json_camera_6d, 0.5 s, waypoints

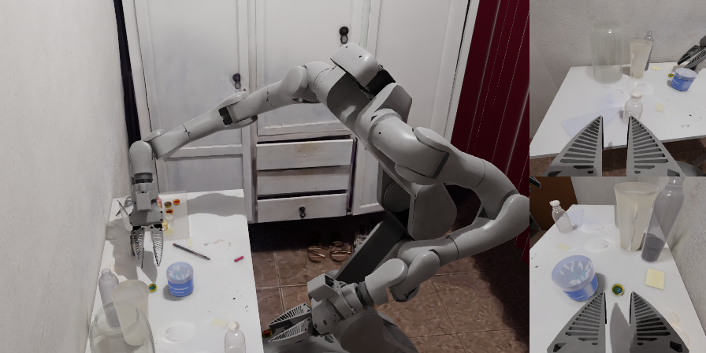R -344 257 1808, 11 98 -18, -99 9 -13, 41. L 26 386 1491, -83 45 32, 1 -56 83, 41. Base. Camera 1299, 0 -83 -56
{"right": {"position": [-0.344, 0.257, 1.808], "rotation": [0.114, -0.193, -0.975, -0.987, 0.088, -0.133], "gripper": 0.041}, "left": {"position": [0.026, 0.386, 1.491], "rotation": [-0.553, -0.692, -0.465, 0.012, -0.564, 0.825], "gripper": 0.041}, "base": [0.000, 0.000, 0.000]}

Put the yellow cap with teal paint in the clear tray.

{"right": {"position": [-0.334, 0.317, 1.801], "rotation": [0.110, -0.182, -0.977, -0.987, 0.095, -0.129], "gripper": 0.042}, "left": {"position": [0.026, 0.386, 1.491], "rotation": [-0.554, -0.691, -0.464, 0.011, -0.564, 0.826], "gripper": 0.042}, "base": [0.000, 0.000, 0.000]}
